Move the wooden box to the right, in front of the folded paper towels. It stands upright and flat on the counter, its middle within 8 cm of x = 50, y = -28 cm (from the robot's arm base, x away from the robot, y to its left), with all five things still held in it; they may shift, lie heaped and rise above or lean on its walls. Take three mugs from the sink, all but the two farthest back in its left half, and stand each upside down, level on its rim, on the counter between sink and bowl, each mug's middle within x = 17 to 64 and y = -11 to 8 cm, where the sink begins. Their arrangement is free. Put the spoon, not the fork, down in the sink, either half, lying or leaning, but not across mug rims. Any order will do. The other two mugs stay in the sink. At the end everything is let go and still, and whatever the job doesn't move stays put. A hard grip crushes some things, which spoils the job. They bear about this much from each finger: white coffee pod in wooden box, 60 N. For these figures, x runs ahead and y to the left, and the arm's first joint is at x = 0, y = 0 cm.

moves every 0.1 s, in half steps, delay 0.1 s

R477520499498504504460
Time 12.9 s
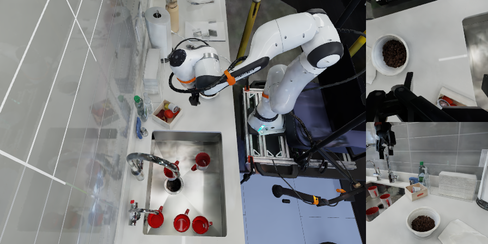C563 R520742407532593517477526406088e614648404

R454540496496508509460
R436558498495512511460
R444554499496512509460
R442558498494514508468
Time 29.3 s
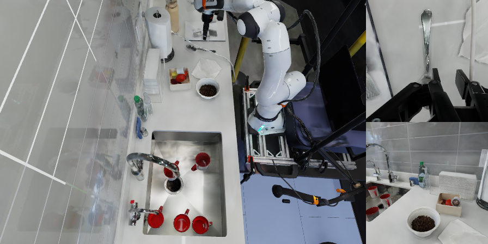C563 R535789553498597477482477404026e583680466

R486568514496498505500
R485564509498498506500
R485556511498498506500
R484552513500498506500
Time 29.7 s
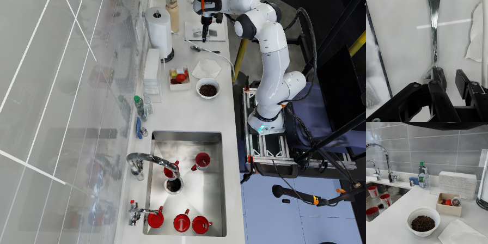C563 R535795553498597474482474405026e582685469

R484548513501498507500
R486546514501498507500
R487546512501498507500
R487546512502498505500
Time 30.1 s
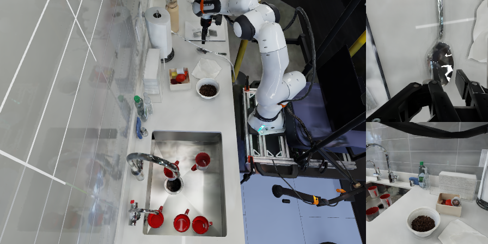C563 R534798553498596474482474405026e581687470

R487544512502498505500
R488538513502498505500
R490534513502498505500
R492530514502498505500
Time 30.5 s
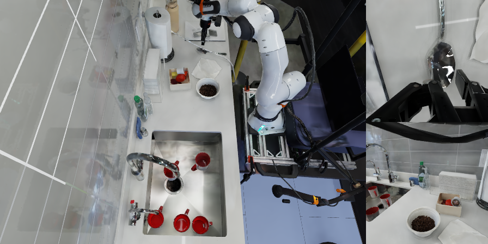C563 R533800553498596474482474405026e580688470

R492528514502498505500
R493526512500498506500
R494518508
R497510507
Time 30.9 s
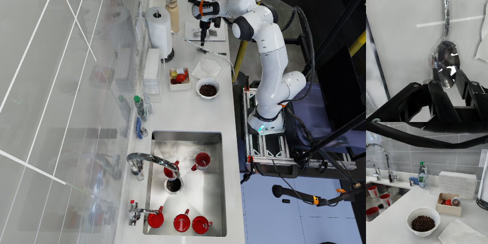C563 R533803554497597474482474405026e580689471

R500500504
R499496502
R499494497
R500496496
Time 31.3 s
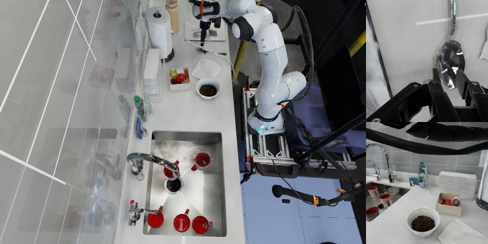C563 R532805555495597474483474405026e581691472

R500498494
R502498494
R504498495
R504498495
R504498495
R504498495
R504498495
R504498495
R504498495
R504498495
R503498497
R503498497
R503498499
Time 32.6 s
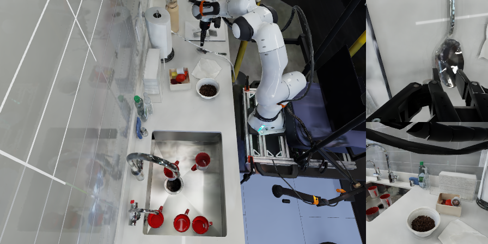C563 R532804555495596474483473405026e581690472

R503498499
R531496489503498499500
R555498481
R569498479505496498500
R555498486506498500500
R547498487507496499500
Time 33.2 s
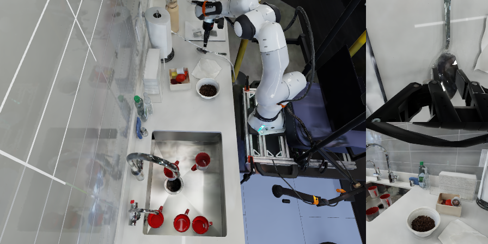C563 R539804552496596473483473405026e582687471

R539498488507496499500
R536500491507496499500
R533500494509496499500
R529500497509496499500
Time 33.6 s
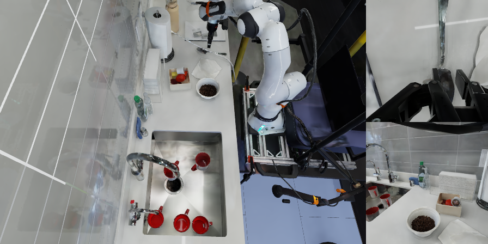C563 R545804550496596474484473405026e585682469

R527500498507496499500
R523500501507496499500
R523500503507496499500
R522502505507496499500
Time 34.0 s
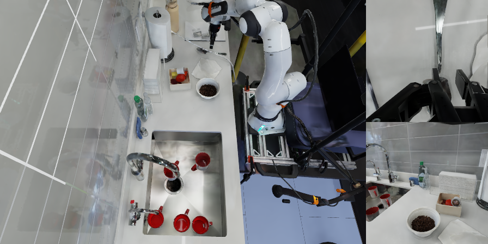C563 R548804548496597474484474405026e586680467

R517502505507496499500
R511502509507496499500
R507500509507496499500
R504500512507496499500
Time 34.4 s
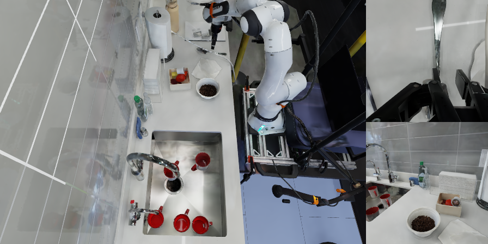C563 R550804547496597475484474405026e587679467

R504500512507496499500
R503502514507496499500
R503502510505496498500
R501502507
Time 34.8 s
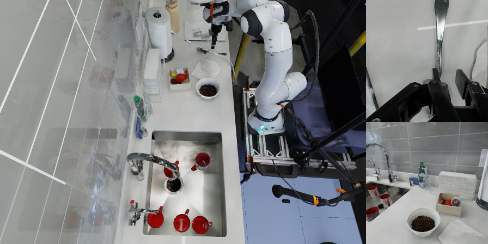C563 R551804548496597477485476404026e587678466

hold
hold
hold
hold
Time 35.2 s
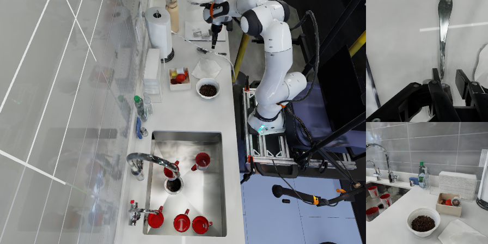C563 R551804549497597478486477404026e587678466

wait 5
R500506500
R498512499
R499518497
R497524497
R497526497
R498530499
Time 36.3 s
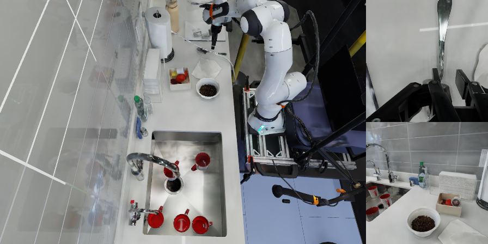C563 R551805548497597478487478403026e587678466

R497530501
R497530501
R496530500500498500500
R496530500
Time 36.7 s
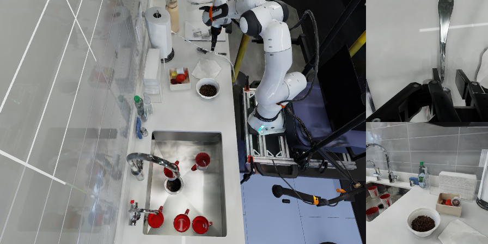C563 R550808547497597478487478403026e587679467

R496530500
R497528501
R499526502
R499524502
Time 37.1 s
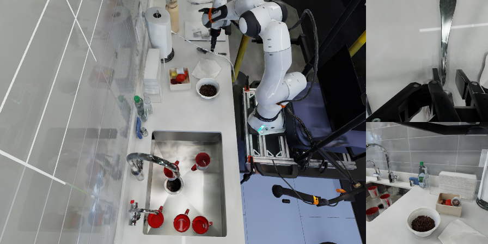C563 R550811547497597478487478403026e586680468

R498524504
R498524504
R498524504
R498524504
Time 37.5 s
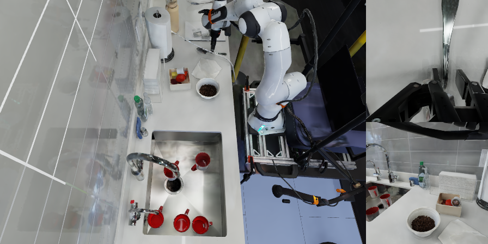C563 R550813547498597478487478403026e586681468

R498524504
R498524504
R498524504
R500500500
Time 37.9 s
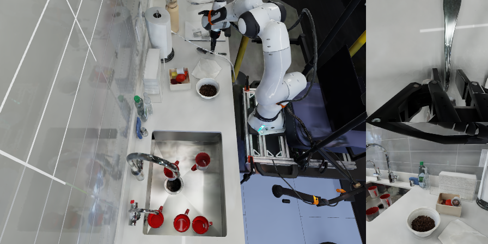C563 R550814547498597478487478403026e586682469

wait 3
R500500500500500500474
R500500500500500500474
R500500500500500500477
R500500500500500500486
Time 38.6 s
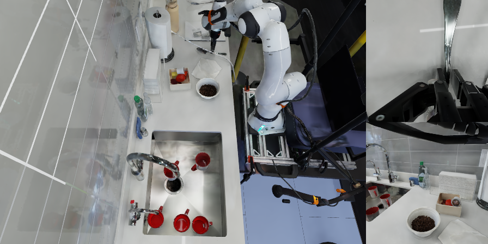C563 R550814547498597478487478403011e586682469

R500500500500500500492
R500500500500500500492
R500500500500500500492
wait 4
R502478505
R502454512
R503420519
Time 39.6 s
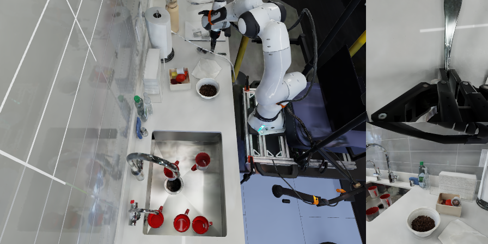C563 R550814547498598478487478403008e586682468

R506392522
R508410516
R509440510
R510474502
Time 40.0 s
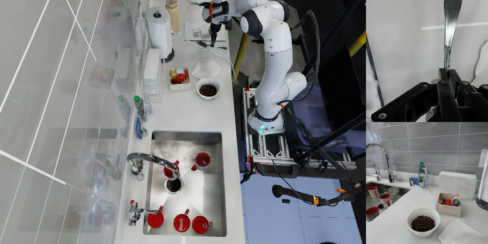C563 R549802550496598479488479403008e587678466

R510496497
R510504497
R509504499
R508502501
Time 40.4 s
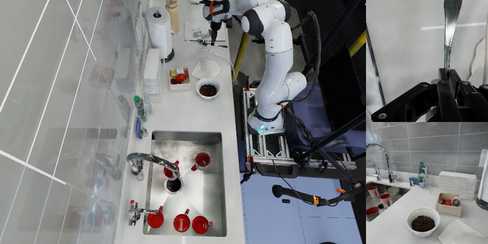C563 R550799550497598479488479403008e588677465

R505502504
R502502505
R498502506
R498502506
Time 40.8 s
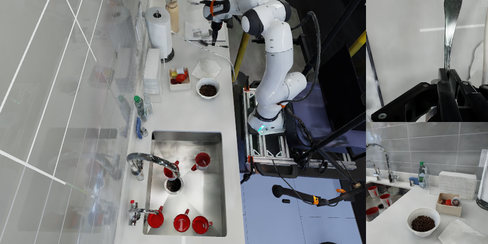C563 R551800549498597478488478403008e588677465

R496500505
hold
hold
hold
